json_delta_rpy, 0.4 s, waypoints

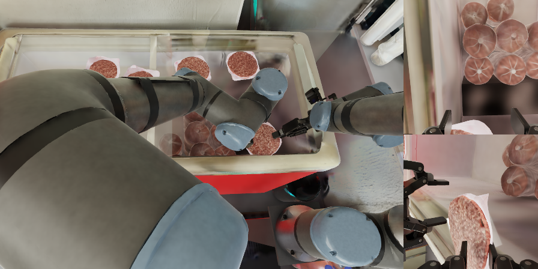R 303 -292 1, -12 79 -60, 9 -60 -80, 26. L 327 -168 -16, 1 0 -100, 100 -5 1, 70. Camera 56 41 722, 35 -10 -93, -10 -99 7

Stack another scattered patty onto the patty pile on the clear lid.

{"right": {"position": {"x": -1.9, "y": 20.3, "z": 0.2}, "rotation": {"roll": 0.4, "pitch": 0.1, "yaw": 0.0}, "grip": 0.30}, "left": {"position": {"x": 1.2, "y": 2.7, "z": -2.6}, "rotation": {"roll": 0.1, "pitch": -0.1, "yaw": 0.0}}}
